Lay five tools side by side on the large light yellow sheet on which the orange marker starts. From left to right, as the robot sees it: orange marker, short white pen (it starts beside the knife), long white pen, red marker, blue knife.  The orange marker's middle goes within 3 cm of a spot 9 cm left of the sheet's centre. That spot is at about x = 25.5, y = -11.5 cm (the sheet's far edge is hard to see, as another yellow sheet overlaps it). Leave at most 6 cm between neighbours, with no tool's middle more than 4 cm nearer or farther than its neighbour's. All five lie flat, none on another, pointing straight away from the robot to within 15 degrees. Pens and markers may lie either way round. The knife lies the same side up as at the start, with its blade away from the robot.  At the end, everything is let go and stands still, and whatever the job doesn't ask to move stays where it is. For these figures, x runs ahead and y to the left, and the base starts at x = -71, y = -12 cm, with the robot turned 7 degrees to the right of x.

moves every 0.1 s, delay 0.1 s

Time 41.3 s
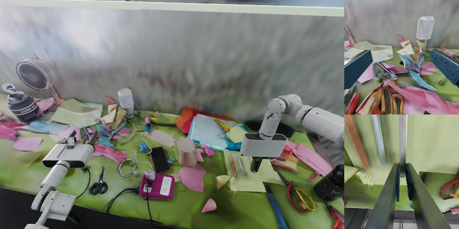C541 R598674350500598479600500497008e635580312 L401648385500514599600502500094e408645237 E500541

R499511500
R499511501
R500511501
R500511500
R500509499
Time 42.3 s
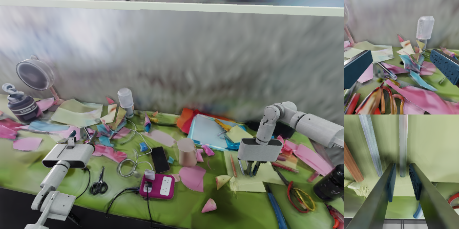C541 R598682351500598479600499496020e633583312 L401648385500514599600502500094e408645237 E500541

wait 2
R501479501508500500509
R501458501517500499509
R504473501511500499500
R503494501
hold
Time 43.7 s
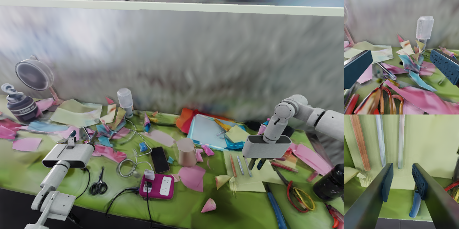C541 R599672352500600494600500502029e645577308 L401648385500514599600502500094e408645237 E500541

R515501503500489501500e507498496
R517501503500488501500e508497496
R519501504500487501500e509496495
R520501505501485501500e509496495
R522501505501484501500e510496494
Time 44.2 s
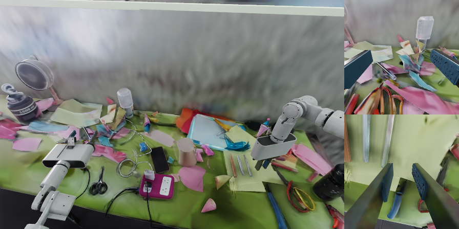C541 R608673353500600494596502527029e648576306 L401648385500514599600502500094e408645237 E500541

R524501504501483501500e510496494
R525501504501483501500e510496493
R525500504501483501500e510496493
R525500504501483501500e509496493
R525500503501483501500e509496493
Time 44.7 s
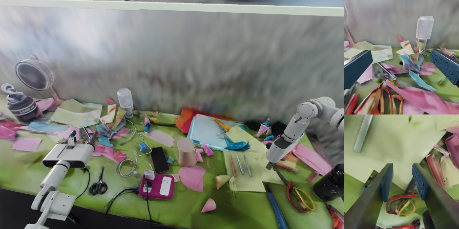C541 R621673355500600495581503559029e654574302 L401648385500514599600502500094e408645237 E500541

R525500503501484501500e509496493
R524500503501485500500e508497493
R523499502501485500500e508497494
R522499502501486500500e508496493
R520499501501488500500e507497494
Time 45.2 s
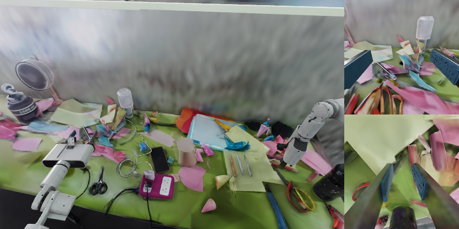C541 R634673357500600497558502581029e658572299 L401648385500514599600502500094e408645237 E500541

R517499501501489500500e507497494
R515499501501490500500e506497495
R512499501501493500500e505498495
R509500500501495500500e504498496
R505500500501497500500e502499498
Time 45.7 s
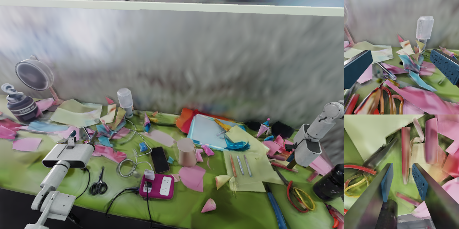C541 R642673357500600499542501591029e661571297 L401648385500514599600502500094e408645237 E500541

R502500500e501500499
hold
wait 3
R504503499
R509506498
R510508497499501500500
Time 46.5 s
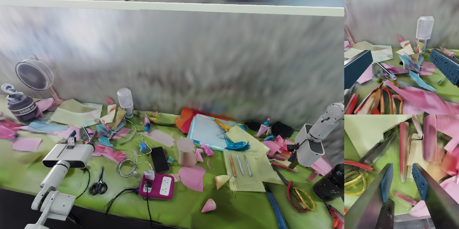C541 R645673357500600500540500591029e662571296 L401648385500514599600502500094e408645237 E500541

R509509497
R508510498
R507511498
R505512498
R503513499
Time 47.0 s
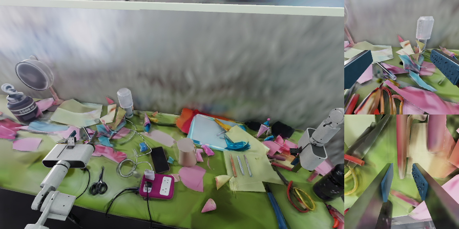C541 R649679356501600499541501591029e662573295 L401648385500514599600502500094e408645237 E500541

R501510500
R499507500
R500504500500501500471
R500501500500501500471
R500500500500500500482
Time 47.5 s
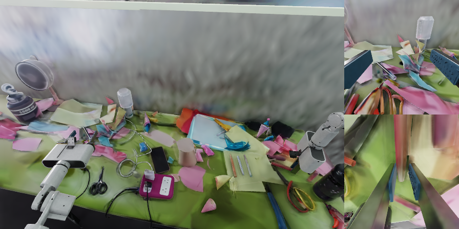C541 R651683355501600499542501591014e662575295 L401648385500514599600502500094e408645237 E500541

R500500500500500500491
R500500500500500500491
R500500500500500500491
R500488500
R500476500
R482473499501509500491
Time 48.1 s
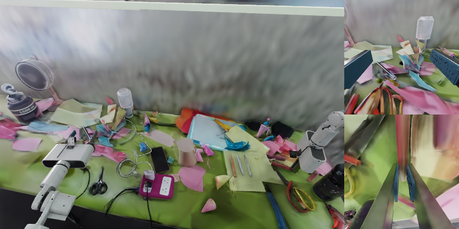C541 R650680355501600498541501591010e662574295 L401648385500514599600502500094e408645237 E500541

R464475497500517500491
R461475496500517500491
R461475496500518500491
R478486498500509500491
R495497500
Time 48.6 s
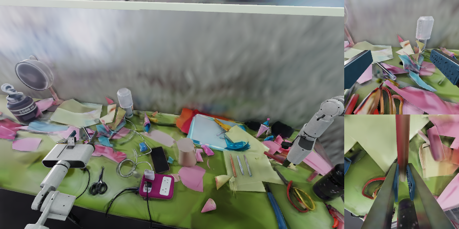C541 R632666354500600499566501575010e662567296 L401648385500514599600502500094e408645236 E500541

hold
hold
hold
R495502500500506500491
R490505499500512500491
R488506499500512500491
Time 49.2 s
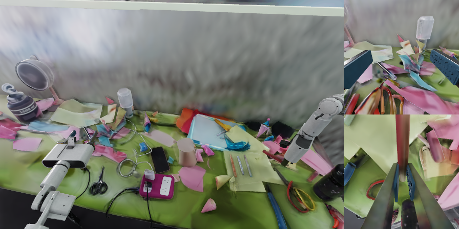C541 R631666354500600500572500570010e661567297 L401648385500514599600502500094e408645237 E500541

R487505499500512500491
R487505499500512500491
R488505499500512500491
R488505499500512500491
R488506499500512500491
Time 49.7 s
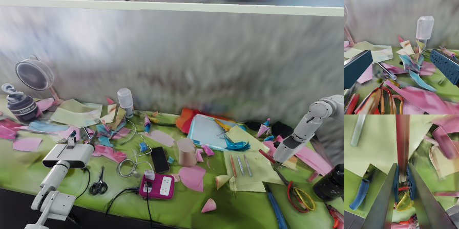C541 R624669354500600500586500550010e659569299 L401648385500514599600502500094e408645237 E500541

R487506498500511500491
R487505498500511500491
R488505499500512500491
R488505499500512499491
R487505499500512499491
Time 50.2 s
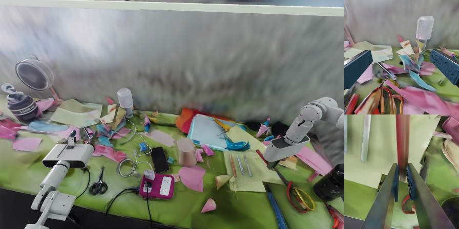C541 R617672353500600500596500528010e656571301 L401648385500514599600502500094e408645237 E500541

R487505499500512500491
R488506499500512500491
R488506499500512500491
R489507499500512500491
R490509499500512500491
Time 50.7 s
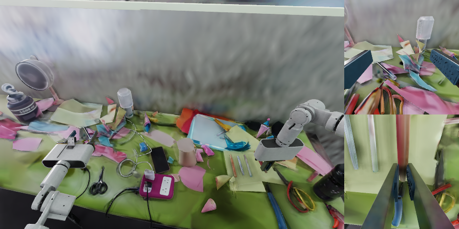C541 R611675352501600499600499504010e653573304 L401648385500514599600502500094e408645237 E500541

R492511499500506500491
R494511499
R497507499
R499505500
R500506500
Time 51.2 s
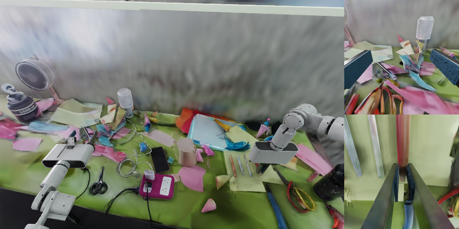C541 R608680352501600500600499497010e650575305 L401648385500514599600502500094e408645237 E500541

R500504500500500500514
R500501500500500500513
R500500500500500500507
hold
hold
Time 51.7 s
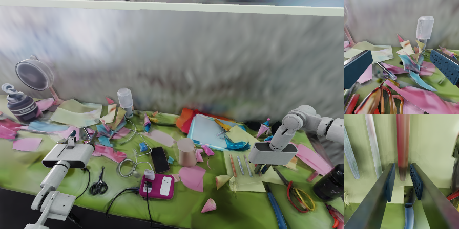C541 R608681352501600500600499496022e650576305 L401648385500514599600502500094e408645237 E500541

hold
R500480501500500500536
R500460500500500500536
R499473501501500500524
R500494501501500500511
hold
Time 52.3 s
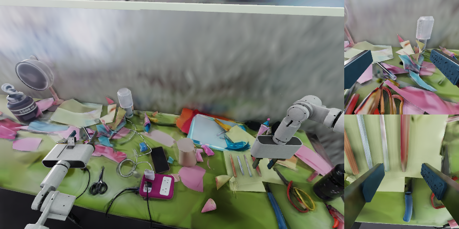C541 R607671352500600500600500497058e652571305 L401648385500514599600502500094e408645237 E500541

hold
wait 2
R501500497e502499499
R503500489501500499500e507496496
R505501479502499498500e512492492
R506502469e517489488
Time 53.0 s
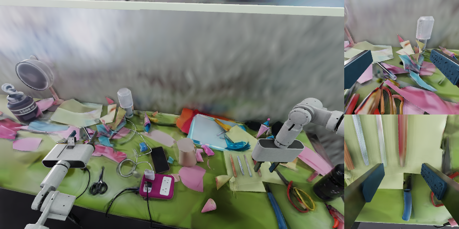C541 R608672348502600501600498497058e654570303 L401648385500514599600502500094e408645237 E500541

R505501459501499499500e519487485
R504501451e520486483
R503501447499499501500e519487482
R502501449498499502500e517488483
R500500457498500502500e513491486
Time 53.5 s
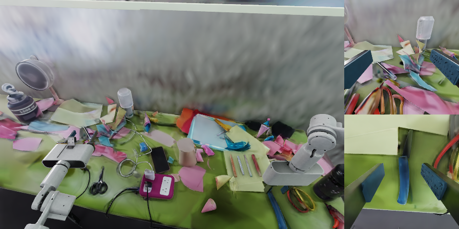C541 R610672323502600501600498499058e663563295 L401648385500514599600502500094e408645237 E500541

R499499473e507495492
R500499490e503498497
hold
hold
hold
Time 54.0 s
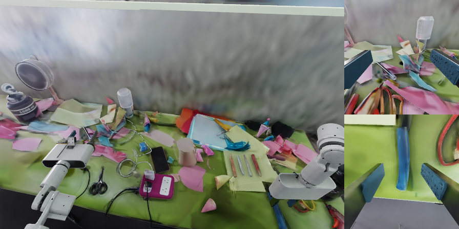C541 R610672313501600499600499498058e667561292 L401648385500514599600502500094e408645237 E500541

hold
R500505501500501500488
R501510501500503500488
R501511500500503501494
R501511500500503501500
R501511500
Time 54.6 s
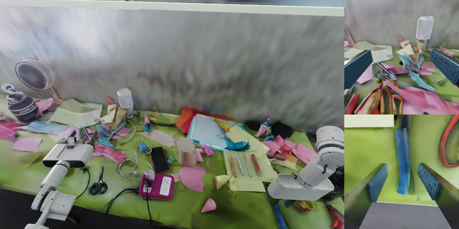C541 R610675314500600500600500495047e666563292 L401648385500514599600502500094e408645237 E500541

R500512500
R501512500e495501505
R500511499e495500506
R500509499
R500507500
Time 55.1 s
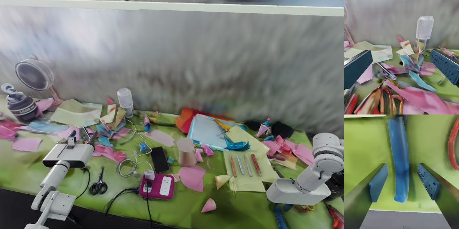C541 R611682313500600500600500493047e665565293 L401648385500514599600502500094e408645237 E500541

R500504500500500500460
R500501500500500500460
R500500500500500500465
R500500500500500500473
R500500500500500500473
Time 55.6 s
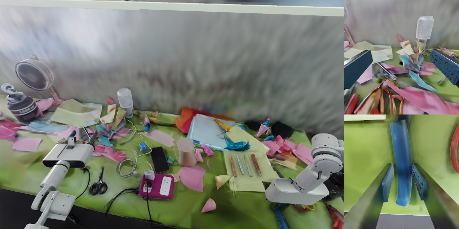C541 R611683314500600500600500493028e665565293 L401648385500514599600502500094e408645237 E500541

R500500500500500500473
R499478500
R500455500
R500471502
R500494501
hold
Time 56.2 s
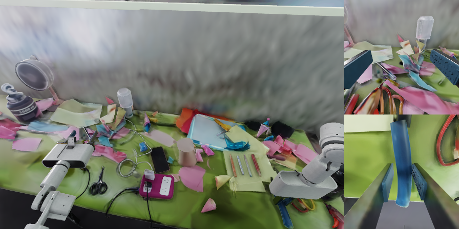C541 R610672315499600501600501493028e667559292 L401648385500514599600502500094e408645237 E500541

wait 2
R501500507e499502502
R501499525503498499490e496506505
R501498546505497498490e492512509
R503497560505497497490e488518512
R505496564505498497490e486522513
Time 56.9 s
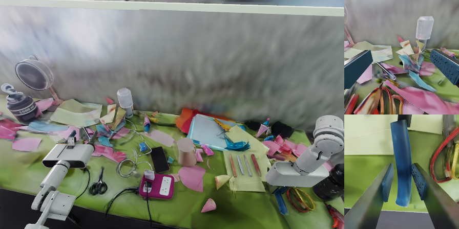C541 R612671329502600505600498496028e664563294 L401648385500514599600502500094e408645237 E500541

R507496562503499498490e485525512
R510498554e484526511
R512501540497501501490e484525509
R511504527495502502490e484524508
R509507515494502503490e486521506
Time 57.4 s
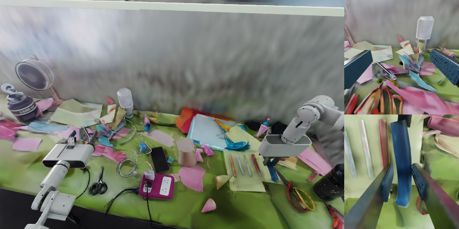C541 R617670357504600506600497498028e656575300 L401648385500514599600502500094e408645237 E500541

R506508506495501503490e489516504
R503505502497501502490e494509502
Re497503501
hold
hold
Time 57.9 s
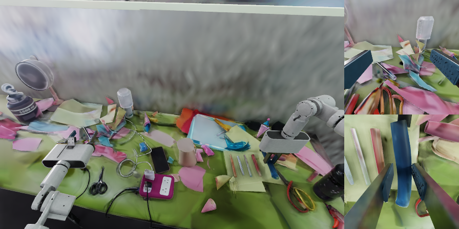C541 R620672360500600500600500496028e652582302 L401648385500514599600502500094e408645237 E500541

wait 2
R500505500
R499509500
R500511500
R500511500499500500490
R499511500
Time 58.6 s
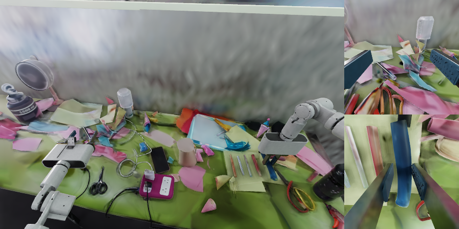C541 R620676360500600500600500496028e652583302 L401648385500514599600502500094e408645237 E500541

R499511500
R500509500
R500507500
R500504500500500500514
R500501500500500500513
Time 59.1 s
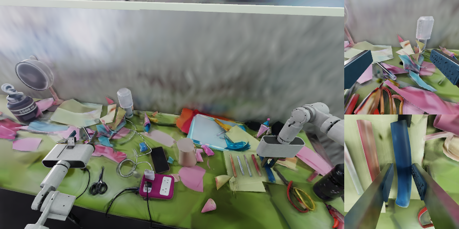C541 R619681360500600499600500496029e650586302 L401648385500514599600502500094e408645237 E500541

R500500500500500500509
hold
hold
hold
R500480500500500500520
R500461500500500500520
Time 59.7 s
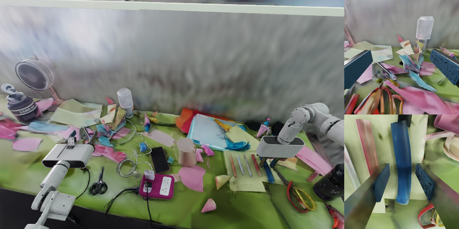C541 R619680360500600499600500497045e650585302 L401648385500514599600502500094e408645237 E500541

R501474502501500500510
R501494501
hold
hold
hold
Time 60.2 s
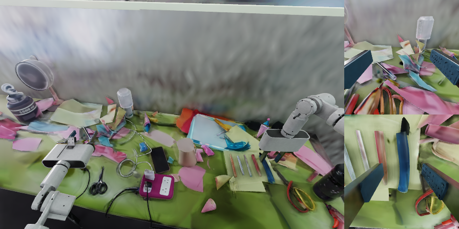C541 R619671361500600500600500497060e652580302 L401648385500514599600502500094e408645236 E500541

R499477494500501500534
R499454488500501500534
R500451479500500500523
R500456471500500500509
R500467470
